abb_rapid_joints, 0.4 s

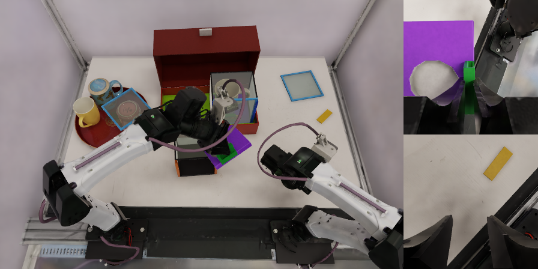R joints 44 57 46 -84 46 90, 146 -299 140, 44 -56 -70, -73 -68 8, 46. L joints -51 84 80 -34 27 -14, 181 -48 264, 7 -81 -58, -81 -39 45, 12. Camera -174 9 981, 49 2 -87, 1 -100 -1
T_ROB_R: MoveAbsJ [43.6,56.7,46.4,-84.1,45.7,89.6], vmax, fine, tool0;
T_ROB_R: g_MoveTo 45.6;
T_ROB_L: MoveAbsJ [-50.6,83.7,80.5,-33.6,27.2,-13.7], vmax, fine, tool0;
T_ROB_L: g_MoveTo 11.9;

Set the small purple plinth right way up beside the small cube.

T_ROB_R: MoveAbsJ [15.4,61.7,43.4,-75.1,40.3,95.4], vmax, fine, tool0;
T_ROB_R: g_MoveTo 46.3;
T_ROB_L: MoveAbsJ [-65.6,74.8,71.2,-41.4,15.9,-1.1], vmax, fine, tool0;
T_ROB_L: g_MoveTo 0.0;
